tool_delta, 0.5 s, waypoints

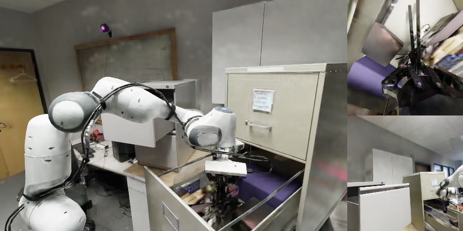R 177 477 635, 3 99 13, -97 -1 25, 33. Camera 768, -1 25 97, 100 4 0

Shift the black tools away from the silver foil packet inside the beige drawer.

R489492511500496498467
